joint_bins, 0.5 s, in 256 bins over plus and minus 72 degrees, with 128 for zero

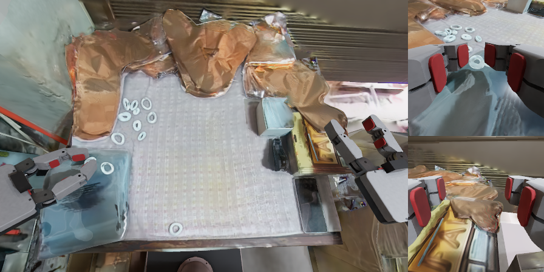R joints -132 45 -96 109 -112 -23 -31, 545 -459 148, 98 11 -19, 11 -99 -3, 106. L joints -64 -25 117 -100 8 -26 -43, 476 303 67, 58 -69 -43, -77 -64 0, 25. Camera 329 0 623, 36 -6 -93, -4 -100 5

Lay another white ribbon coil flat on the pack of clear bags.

128 128 128 128 128 128 128 254 129 127 131 130 122 126 137 58
